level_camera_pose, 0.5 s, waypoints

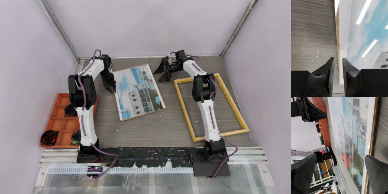R 63 788 615, -94 35 0, 35 94 1, 84. L -238 820 521, 9 100 -1, 96 -8 27, 16. Camera 859, -2 87 50, 100 2 0
R516697404406535500535594501084 L441705380509600499596492527016

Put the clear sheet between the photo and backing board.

R516701404406535501535594502085 L440708379508600500595492529015
